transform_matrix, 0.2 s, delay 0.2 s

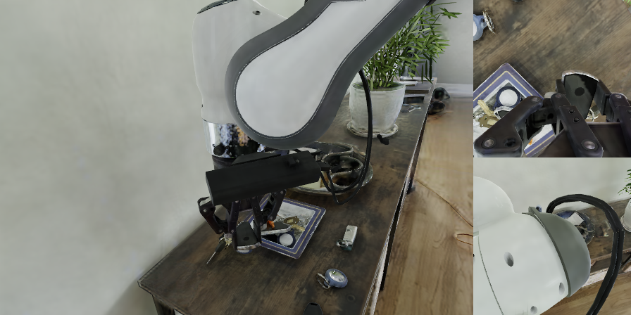R 622 118 89, -1 0 -100, 64 76 0, 36. Camera 400 420 427, 54 -71 -45, -82 -57 -8
matrix: -0.765 0.644 -0.007 0.622 0.644 0.765 0.001 0.118 0.006 -0.004 -1.000 0.089; gripper: 0.036

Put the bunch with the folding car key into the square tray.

matrix: -0.762 0.648 -0.001 0.620 0.648 0.762 0.001 0.101 0.001 0.000 -1.000 0.173; gripper: 0.000
